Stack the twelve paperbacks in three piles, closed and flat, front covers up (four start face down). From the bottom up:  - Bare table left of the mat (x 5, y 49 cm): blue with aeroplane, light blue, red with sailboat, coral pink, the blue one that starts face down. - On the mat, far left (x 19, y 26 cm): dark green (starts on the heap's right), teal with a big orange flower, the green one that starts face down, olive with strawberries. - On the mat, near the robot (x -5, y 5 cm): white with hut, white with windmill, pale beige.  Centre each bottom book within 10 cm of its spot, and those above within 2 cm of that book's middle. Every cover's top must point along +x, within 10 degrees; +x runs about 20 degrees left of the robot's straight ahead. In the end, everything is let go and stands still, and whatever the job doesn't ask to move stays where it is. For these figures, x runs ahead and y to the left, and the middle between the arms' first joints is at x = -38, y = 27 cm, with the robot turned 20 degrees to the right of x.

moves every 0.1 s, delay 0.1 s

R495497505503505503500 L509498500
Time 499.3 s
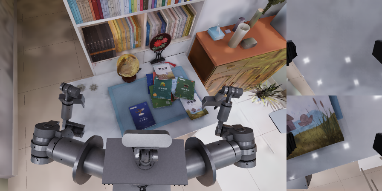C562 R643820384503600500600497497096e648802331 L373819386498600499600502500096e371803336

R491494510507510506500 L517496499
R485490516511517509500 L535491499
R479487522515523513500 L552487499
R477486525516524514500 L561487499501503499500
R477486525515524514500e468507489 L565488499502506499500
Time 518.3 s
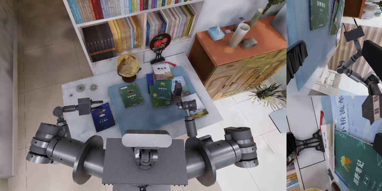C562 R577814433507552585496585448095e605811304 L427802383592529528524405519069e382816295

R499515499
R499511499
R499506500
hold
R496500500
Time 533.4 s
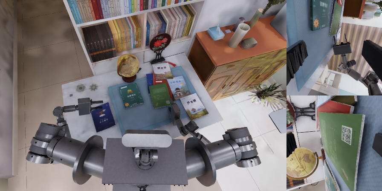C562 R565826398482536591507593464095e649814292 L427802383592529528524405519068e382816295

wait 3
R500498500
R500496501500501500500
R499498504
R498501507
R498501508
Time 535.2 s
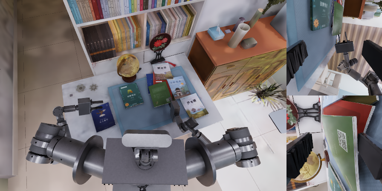C562 R564820404483536592507593465050e645815295 L427802383592529528524405519068e382816295

R499487502499500500482
R499486504500500501478
R499486505501500501482
R499488505500500500478
R499490506500500499482e490501500
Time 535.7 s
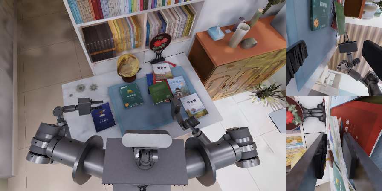C562 R563812406483536592506593464005e641815296 L427802383592529528524405519068e382816295

R499494503e492501496
R499498500
R500493500
R500489500
R500489500
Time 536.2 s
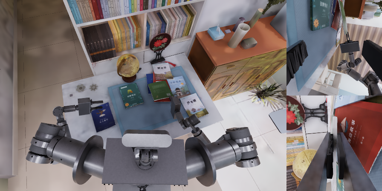C562 R563809406483536592507593464005e638815296 L427802383592529528524405519068e382816295

R500488500e491501496
R500493501e492501495
hold
hold
hold
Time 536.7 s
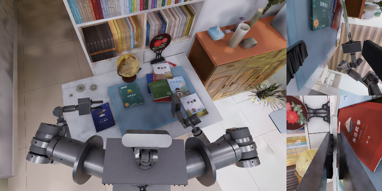C562 R563806407483536592507593464005e635815296 L427802383592529528524405519068e382816295

R493494499502500501496
R486487498504500501496
R476478496507498497496
R467471494509497494496
R467476491510492480496e476499506
R469481490511488466496e484498514
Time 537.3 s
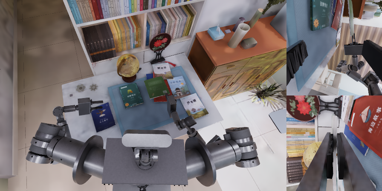C562 R550795404481526595525595479005e627815299 L427802383592529528524405519068e382816295

R470483490512487462496
R469483489512487460496
R470483489513488459496
R470483490513487460496
R471483490513488460496e482493521
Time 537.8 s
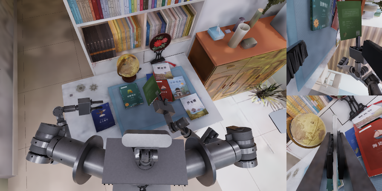C562 R532786398476521595591539514005e618812314 L427802383592529528524405519068e382816295

R470482489514488460496e479492518
R468490489513488459496
R467496491513488459496
R464504492512488459496
R462513493512488459496e477490511
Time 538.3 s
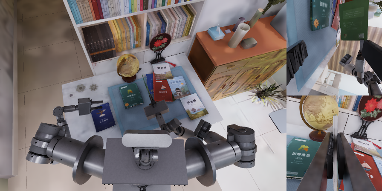C562 R514785393471521593582456536004e607805326 L427802383592529528524405519068e382816295

R461514493512487459496e476491505
R462516492511487459496
R461514492512486459496
R462514493512486460496e474489502
R464517497510487466496e476494492
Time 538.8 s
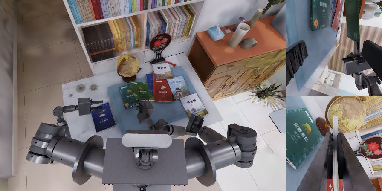C562 R494792390466526590520408534004e596799332 L427802383592529528524405519068e382816295

R466522500507489472496
R469525509503492483496
R471529515499495492496e485498489
R479529515498497496496e488504480
R486529510497498498496
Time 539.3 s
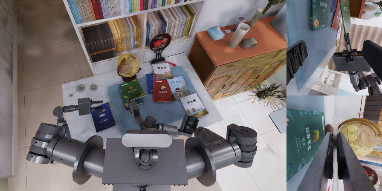C562 R478807395462534586488406531004e586797328 L427802383592529528524405519068e382816295

R493522506
R498515502e498507481
R500510499497500499514e496507479
R502508497493501498513
R501508499494500497517
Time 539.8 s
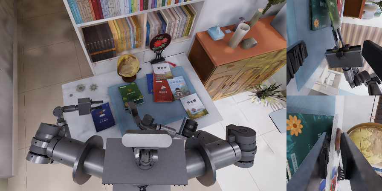C562 R477815396462540584485408537017e584798322 L427802383592529528524405519068e382816295

R500510499494500497513
R500512500494500497516e494499495
R499513501494500497513e495499495
R499514501494500498516
R499511502494500498513
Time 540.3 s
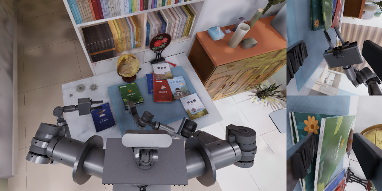C562 R476822396464551578480414547054e581797322 L427802383592529528524405519068e382816295

R499508504494500497516
R497505505495500497514
R500501500497500499509
R503497495499500500506
R505496491500500500510e504502503
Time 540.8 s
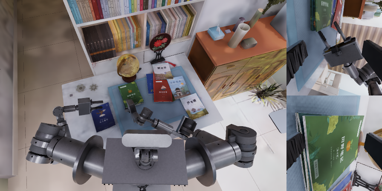C562 R477824395466559574477419554078e580795323 L427802383592529528524405519068e382816295

R505493489500500500509e505502503
R505486490503500501510
R505481489506500502508
R505481489508500503506
R504480490509500505500
